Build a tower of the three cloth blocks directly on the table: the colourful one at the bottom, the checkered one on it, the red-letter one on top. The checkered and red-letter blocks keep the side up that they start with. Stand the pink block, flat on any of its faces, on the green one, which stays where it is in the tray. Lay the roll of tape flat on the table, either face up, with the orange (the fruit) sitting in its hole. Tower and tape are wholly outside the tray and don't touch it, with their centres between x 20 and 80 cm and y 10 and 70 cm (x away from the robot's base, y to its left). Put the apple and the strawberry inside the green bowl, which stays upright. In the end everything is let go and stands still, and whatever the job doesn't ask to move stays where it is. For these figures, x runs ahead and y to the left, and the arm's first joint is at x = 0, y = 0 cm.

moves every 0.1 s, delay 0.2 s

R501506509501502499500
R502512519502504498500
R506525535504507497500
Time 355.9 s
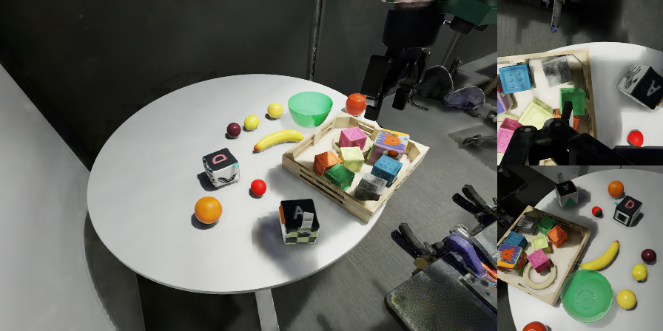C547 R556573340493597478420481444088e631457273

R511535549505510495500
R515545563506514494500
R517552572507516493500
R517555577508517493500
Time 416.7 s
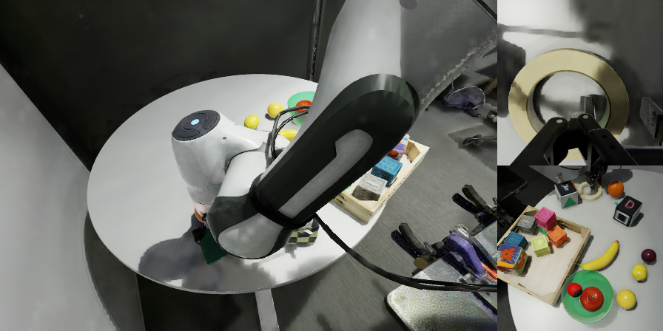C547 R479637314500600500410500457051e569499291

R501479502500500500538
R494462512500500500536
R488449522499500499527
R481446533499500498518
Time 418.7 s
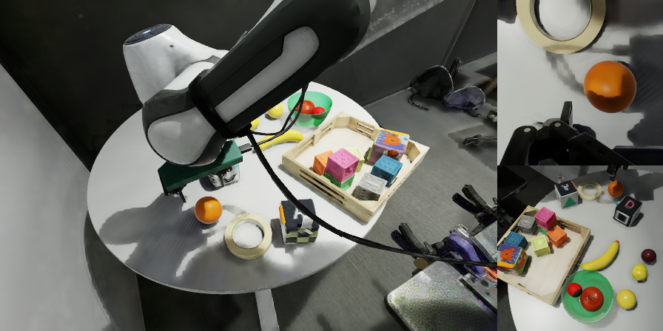C547 R464614334500600500409500458089e569503297

hold
hold
R502500501
R502500501
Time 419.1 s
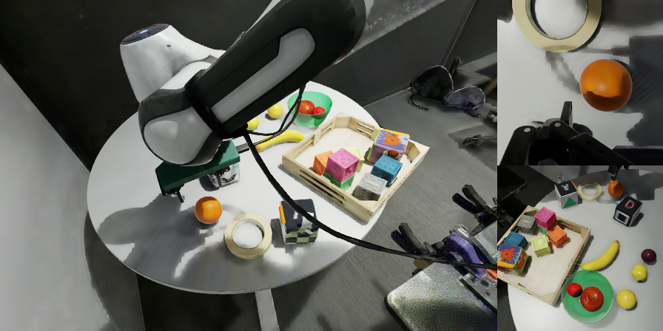C547 R463614334500600500410500457089e569504297

R502500501
R502500501
hold
hold
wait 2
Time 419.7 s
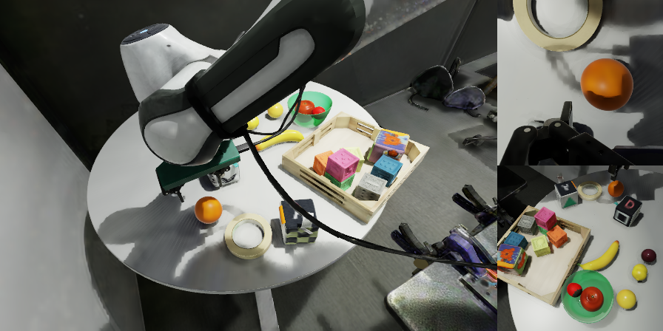C547 R464614335500600500410500457089e569504297

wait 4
R498506500
R495513502
R495523502
R494531502
R492535503
R489536504
R488532504
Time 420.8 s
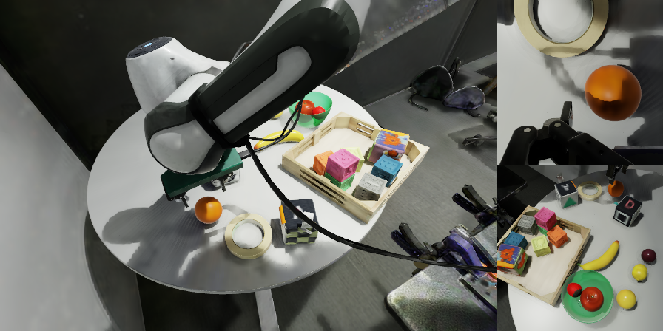C547 R465621334502600499410502457089e568507297

R488528505
R490522504
R493518503
R493512502
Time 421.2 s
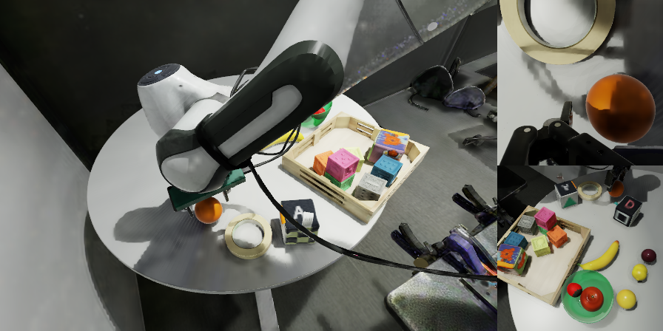C547 R466630334502600499410502457089e566511298

R493507502
R492504502
R493502503
R493502503
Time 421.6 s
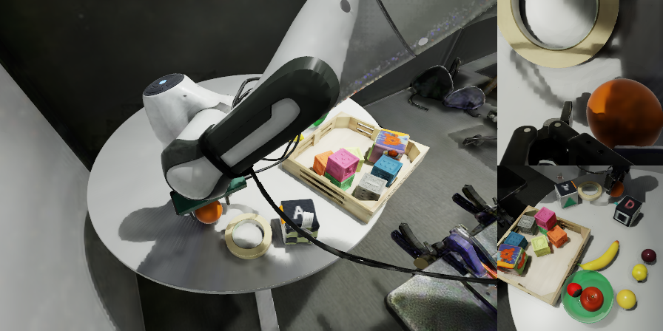C547 R466632334502600499410502457089e565513298

R493502503
R494503502
R495503501
R496502501
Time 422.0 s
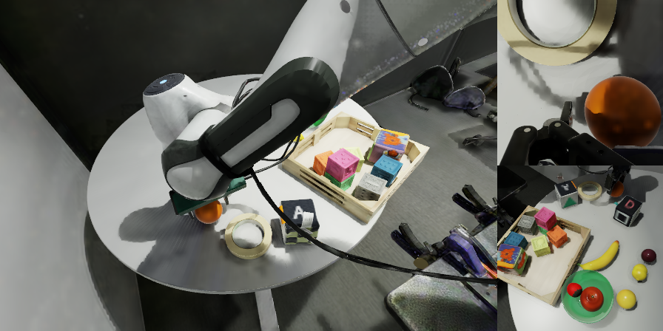C547 R465632334501600500410501457089e565513298

R497501501
R498500501
hold
hold
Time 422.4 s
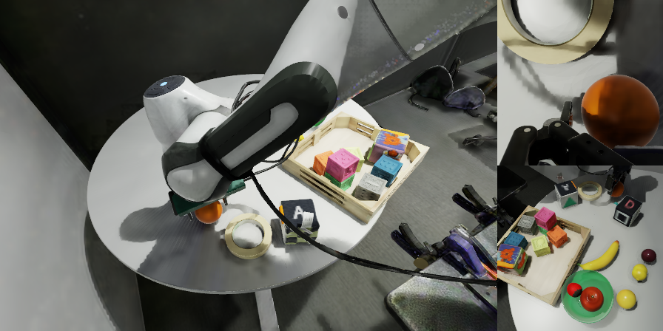C547 R464633334500600500410500457089e565514298

hold
hold
hold
R501500500500500499460
R501500500500500499460
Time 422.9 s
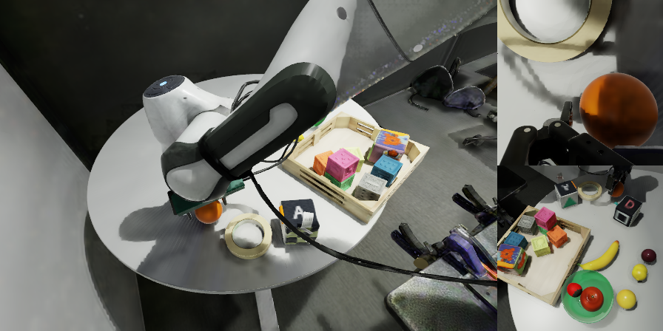C547 R464633335500600500410500457089e565514298

R501500500500500499460
R502500499500500499460
R502500499500500499460
R502500499500500499460
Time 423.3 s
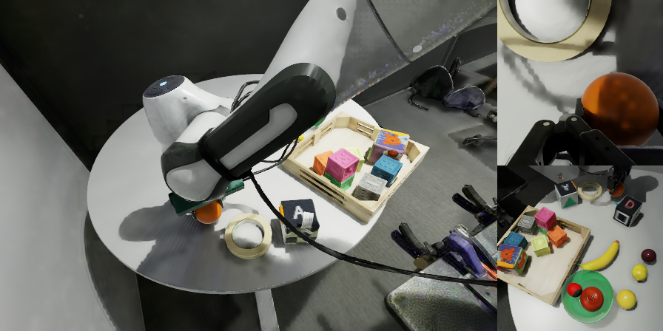C547 R463632335500600500410500457064e565514298

R502500499500500499460
R502500500500500500460
hold
hold
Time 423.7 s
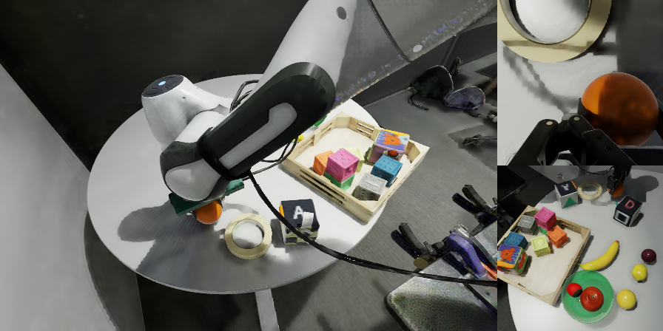C547 R464632334500600500410500457064e565514298

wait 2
R505491498
R509481496500499500490
R523471488500494500490
R535461479500490500490
R548464471500486501490
R557470464500483501490
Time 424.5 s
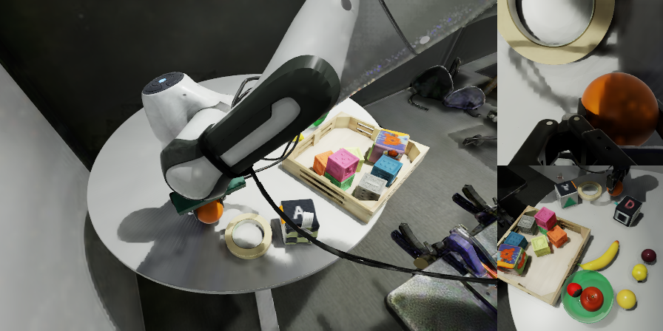C547 R466629333501600500411501455064e567508297

R559479464500483501490
R558485466500484501490
R548487473500487501490
R539488479501489501490
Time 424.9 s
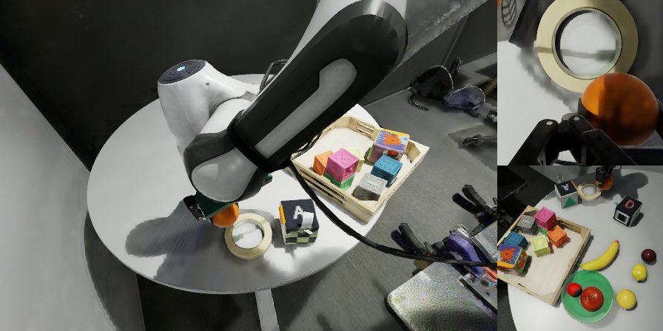C547 R479624325501600500418501443064e573495294

R526488487501492502490
R515489492501494502490
R508490496500496502490
R504490498500496502490
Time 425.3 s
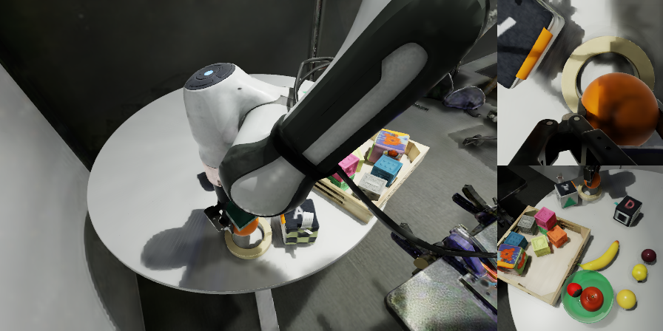C547 R488624320502600500422502438064e578488292

R502491498500497503490
R501491498500497503490
R502492499500498502490
R502494499
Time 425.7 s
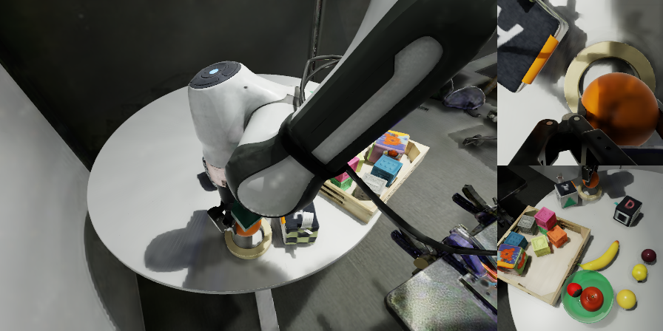C547 R488623320501600500423501436064e579486292

R501497500
hold
hold
R499502500
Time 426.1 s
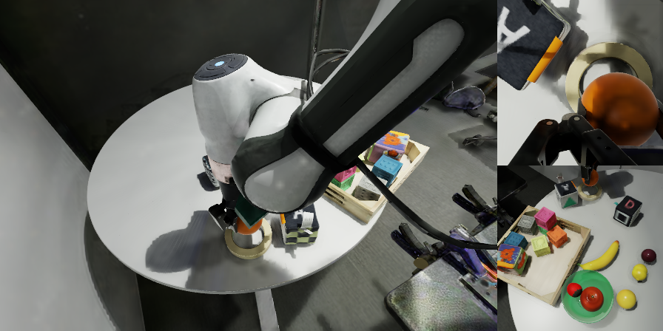C547 R489621319500600500424500435064e580485292

R499502500
R498501501
R498501501
R498501501
R498501501
R498501501
R498501501
R498501501
R498501501
R498501501
R499501500
R499502500
hold
R496508501
R493515502
R494520502
R495524501
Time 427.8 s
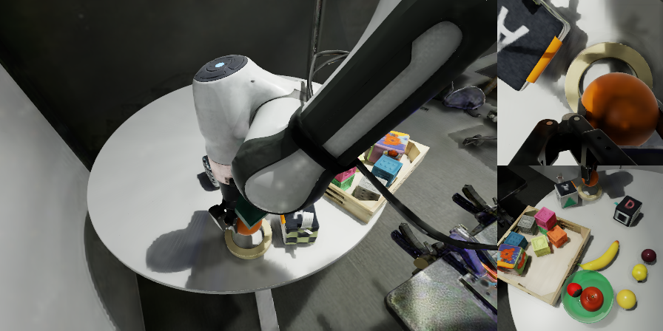C547 R489622320500600500424500435064e580486293

R497523501
R498520501
R500515501
R503511500
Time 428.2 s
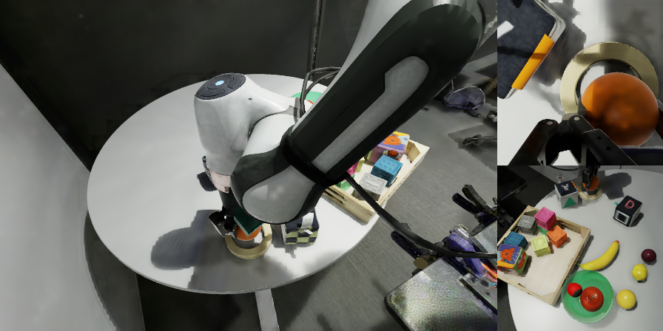C547 R488629319500600499424499435064e577490294

R503506500
R503502500
R502500500
R502499500
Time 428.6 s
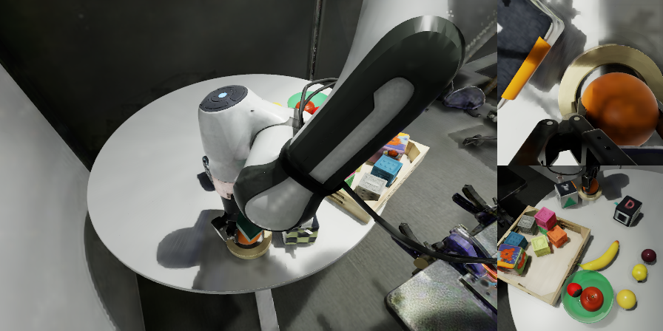C547 R488632319500600499424499435064e576492295

R502499500
R502499500
R503499500
R503499500
R503499499
R503499499
R502498499
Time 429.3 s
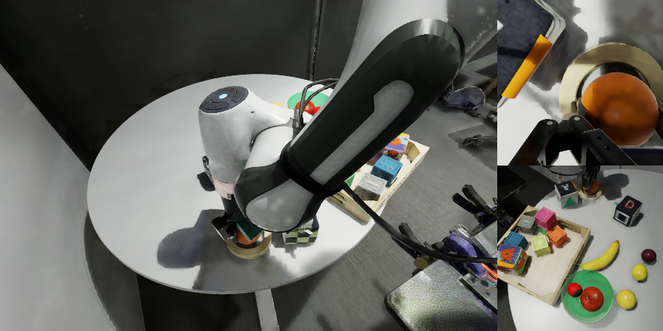C547 R488632320500600500424500435064e576492294

R502498499
R501497500
R501497500
R501497500
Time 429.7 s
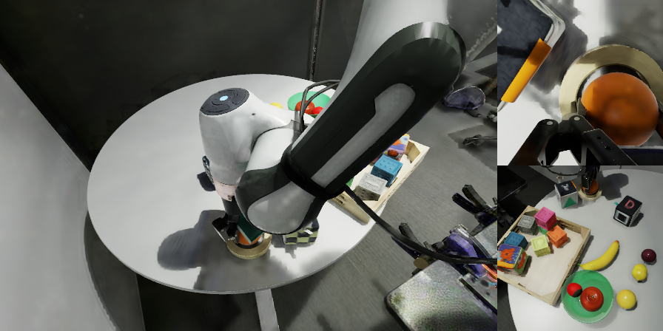C547 R488632319500600500424500436064e576491294

R501498500
hold
hold
hold
hold
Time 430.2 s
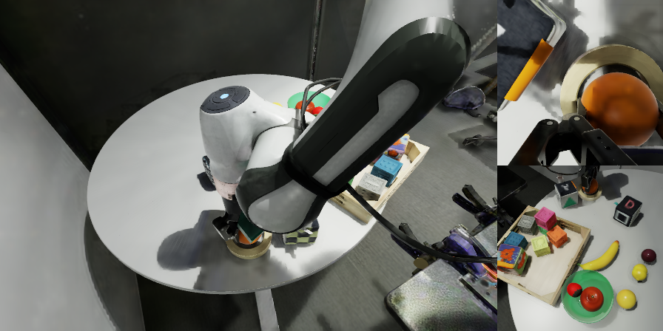C547 R489632319500600500424500435064e576491294

R500500500500500500525
R500500500500500500525
R500500500500500500525
R500500500500500500519
R500500500500500500510
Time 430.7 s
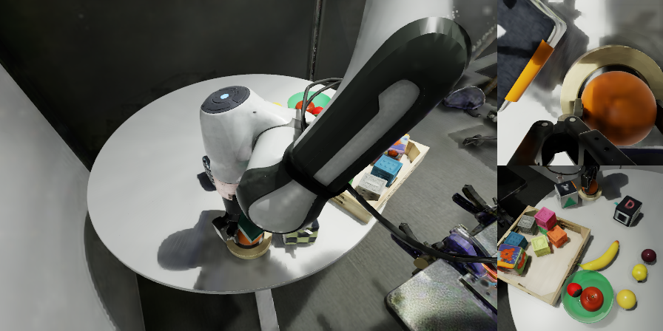C547 R489632319500600500424500435078e576491294

hold
hold
hold
R503490500
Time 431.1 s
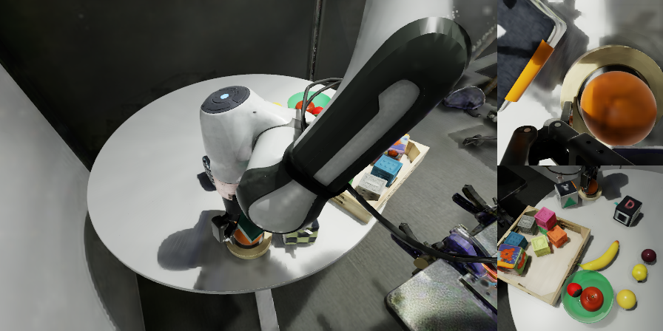C547 R489631319500600500424500435089e577490294

R505480499
R512461503
R518446506500499499500
R536439516499497499500
R552438524499496499500
R569452533498494499500
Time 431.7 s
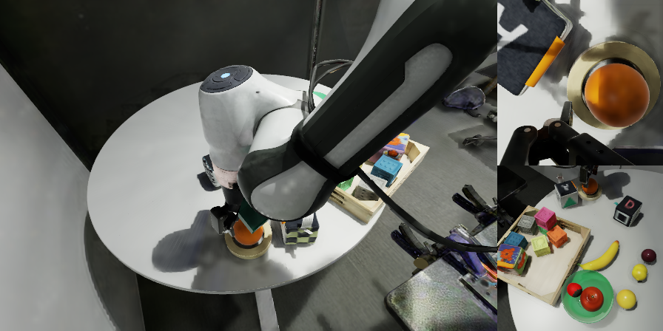C547 R491620322499600502424501435089e583483292

R579466536497493499500
R584482536497493499500
R584492535497493500500
R582496534497493501500
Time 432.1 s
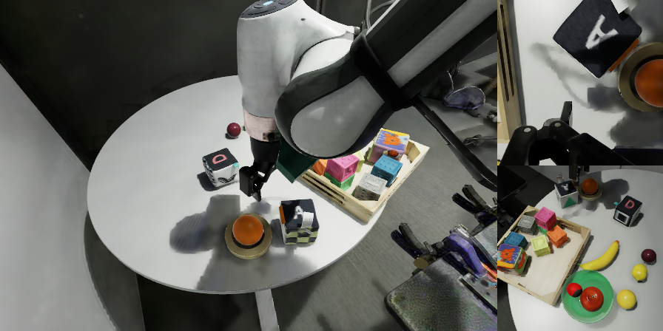C547 R511607335501600503427503432089e596472292

R579497534497492503500
R577497536498492503500
R576496537498492503500
R575495538499493503500
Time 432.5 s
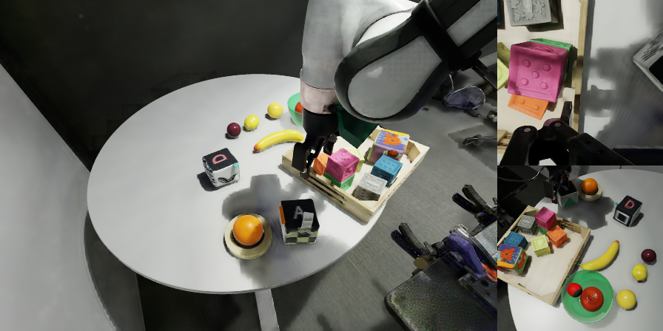C547 R537608348503600501431503427089e607467293

R574495539499493503500
R572495539499492504500
R570495539499492504500
R563497537499493504500
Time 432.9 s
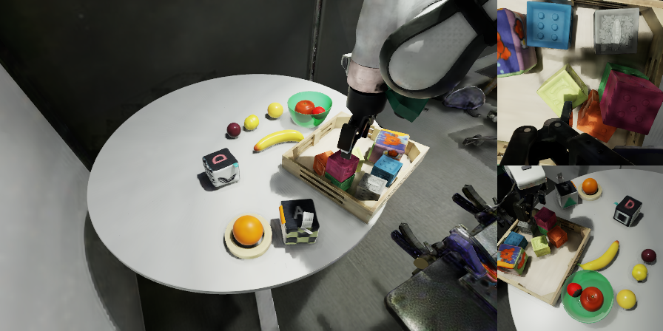C547 R562607361503600500436502424089e615464293

R556498535500494503500
R545501530500494503500
R536503527500495503500
R524506520500495503500
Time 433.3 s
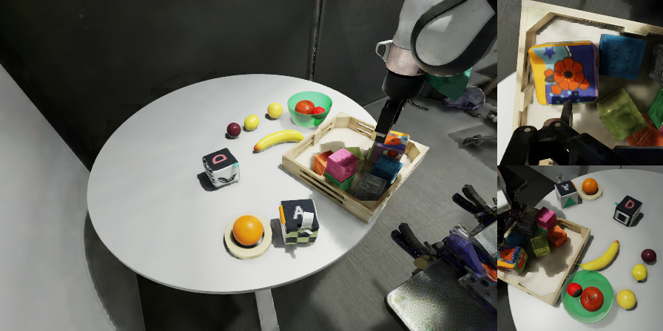C547 R582607371503600500440501420089e621463295

R516510517500496503500
R506509512501497503500
R500508510500498503500
R497506509
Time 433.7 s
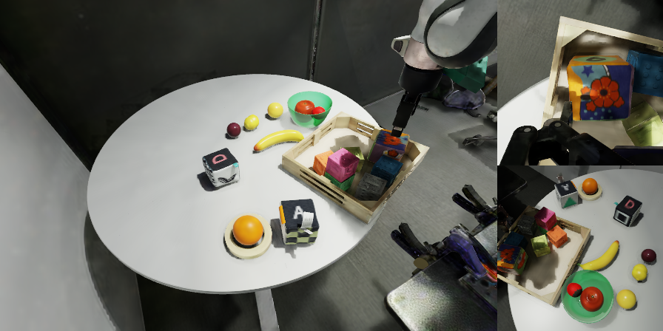C547 R590608375502600500442501419089e623463296

R496504509
R496503509
R496502510
R497502509
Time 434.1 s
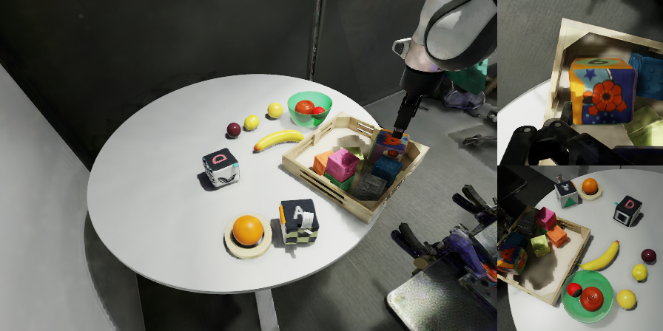C547 R590609375501600500442500418089e622464297

R497502507
R497502505
R497501502
R498500501
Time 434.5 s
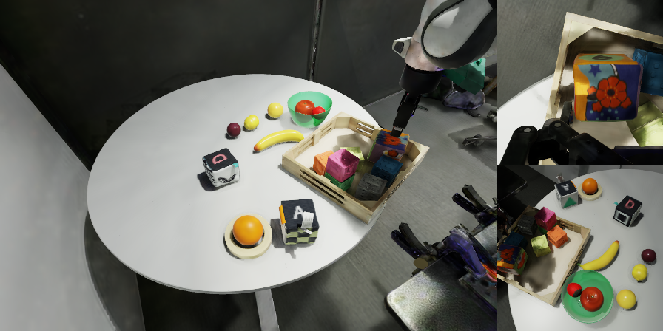C547 R590610377500600500443500418089e622464298

hold
hold
hold
hold
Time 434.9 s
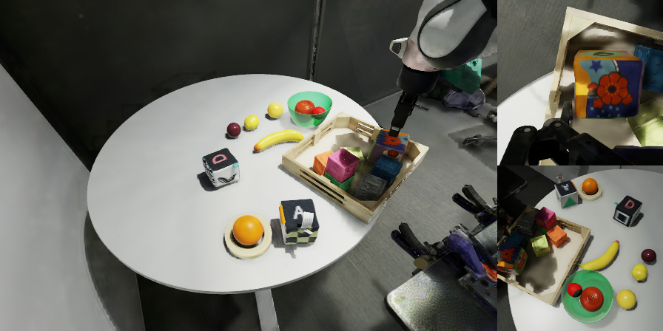C547 R589610377499600500443499418089e621465300

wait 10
R500507501
R499514503
R499523503500499500500
R499532504
R499535505
R499535505
R499529503
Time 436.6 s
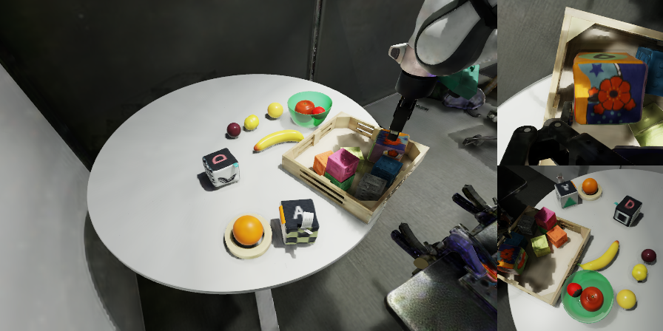C547 R589615377500600499443499418089e620466302

R500524501
R499516502
R499510503
R499507504
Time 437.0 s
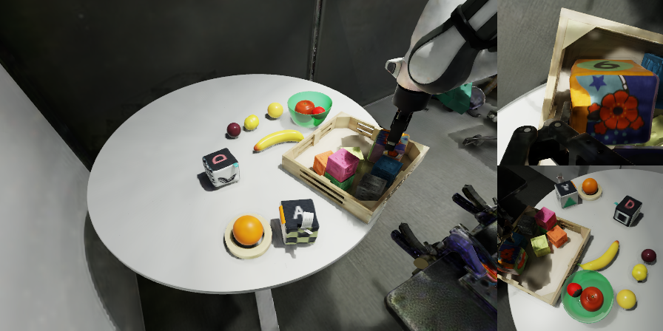C547 R590622376500600499443499418089e617469307

R498505504
R499505503
R499504503
R499503502
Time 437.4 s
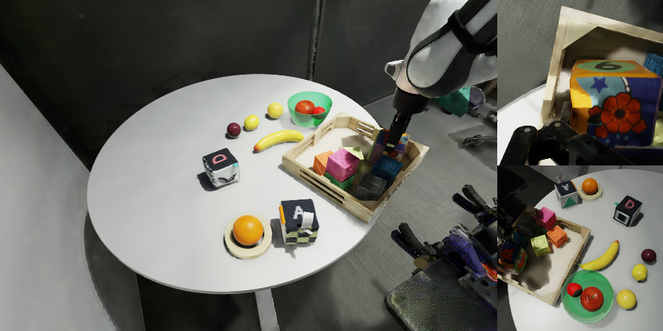C547 R590623376500600500444499417089e617470308

R499501502
hold
hold
hold
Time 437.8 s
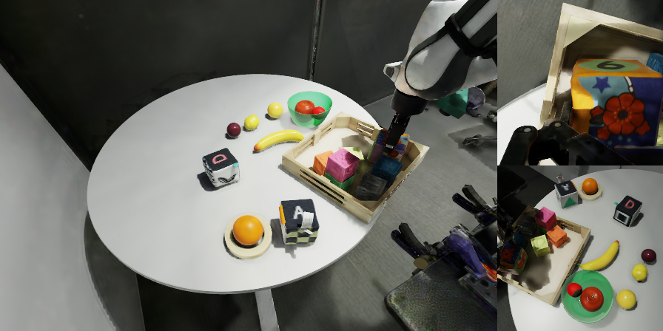C547 R590624377499600500444500417089e617470308

hold
hold
R500499499500500499460
R500499499500500499460
R500499499500500499460
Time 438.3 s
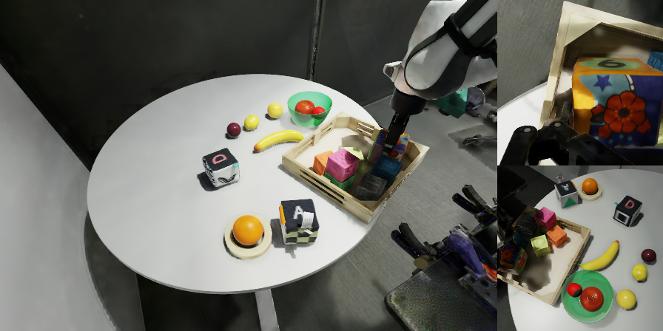C547 R589624377499600500444500417087e617470309

R500500499500500499460
R501500499500500499460
R501500499500500499460
hold
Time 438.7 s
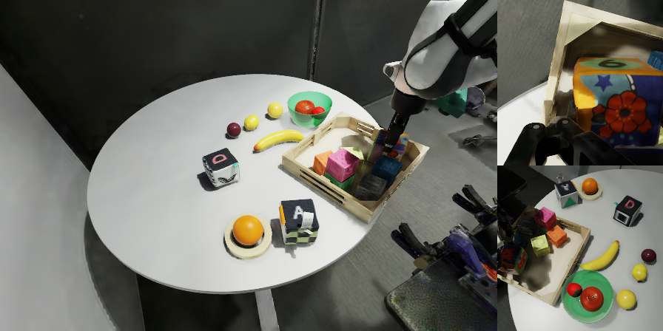C547 R589624377499600500444500417079e616470308

hold
hold
hold
R502490497
R503479495
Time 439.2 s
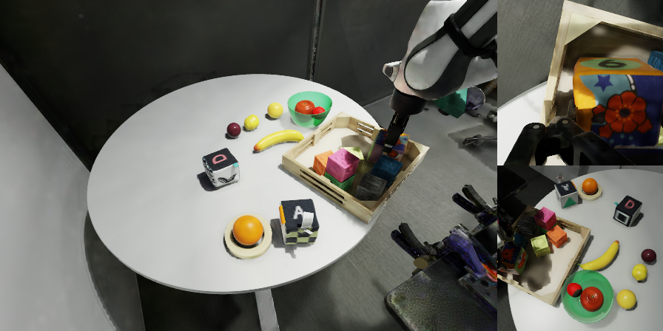C547 R589624377500600500444500417079e616470308

R503459495
R502440496
R495421494500502501490
R488409491501503501490
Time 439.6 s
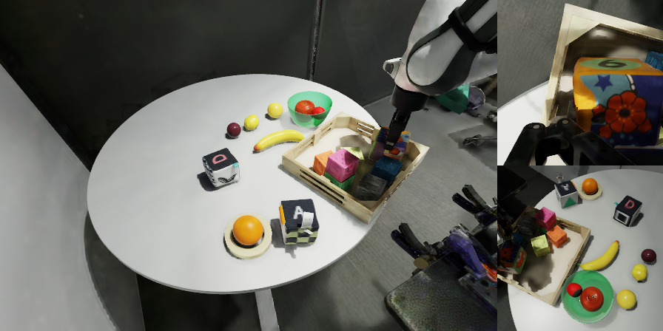C547 R590618377501600499444500417079e619467303

R464422486501506501490
R443440482501509501490
R424466478501512501490
R415486477500513500490
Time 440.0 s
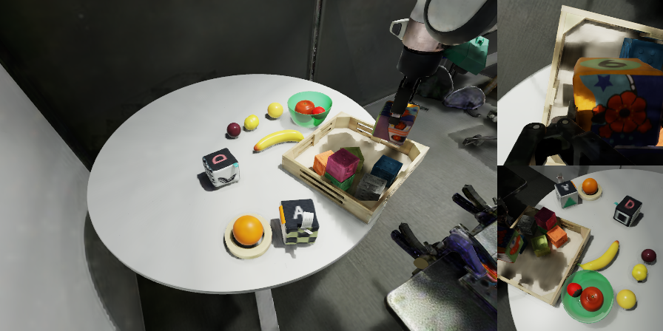C547 R582595375500600500440500420079e624461291

R413498478499514500490
R413503481499514500490
R413505484499514500490
R413505486499514499490
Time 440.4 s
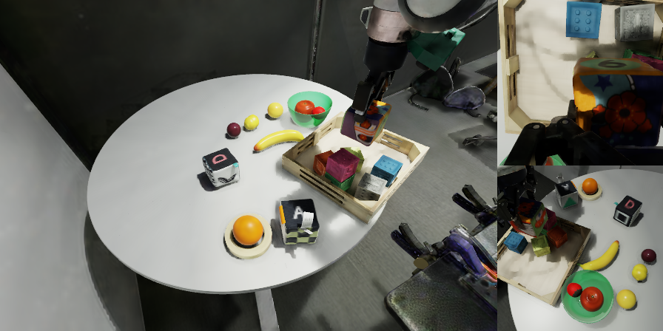C547 R556590366499600501429500429079e620461288

R412505486499515499490
R410504486499515499490
R411509487499514500490
R412514488498514500490
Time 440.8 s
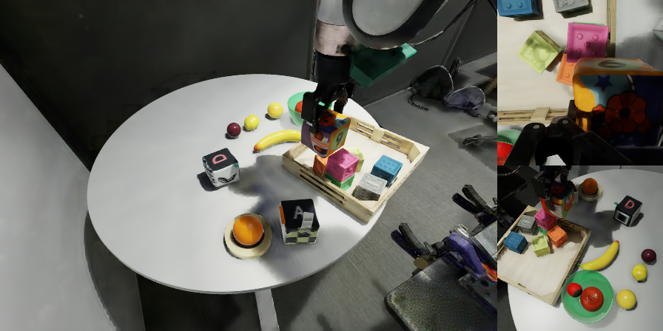C547 R530591359500600502420501441079e610466292

R426532493498511500490
R439547497498509499490
R461559502498506499490
R475563506499504500490
